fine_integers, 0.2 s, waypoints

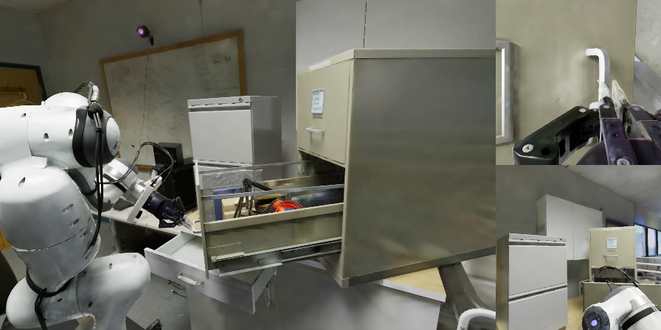R 373 65 224, 35 -74 -57, -43 42 -80, 12. Camera -175 -544 633, 81 53 -24, 53 -84 -5
37271,6533,22443,-8620,25571,-14002,1196

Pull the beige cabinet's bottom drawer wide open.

37026,6903,22726,-8625,25551,-13937,3218
